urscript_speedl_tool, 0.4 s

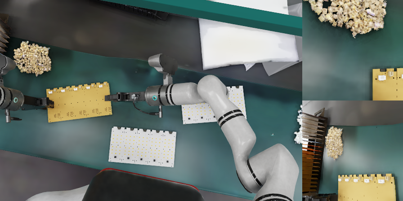R -116 807 143, -84 54 4, 54 84 8, 35. L -327 821 122, 23 97 4, 96 -24 13, 22. Camera 849, 0 99 17, 100 0 0

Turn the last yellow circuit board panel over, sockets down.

speedl(in_tool([0.001, -0.001, -0.002, -0.01, 0.01, 0.00]), a=5) # right
rq_move(116) # right
speedl(in_tool([0.001, 0.001, 0.000, 0.00, 0.00, 0.00]), a=5) # left
rq_move(169) # left
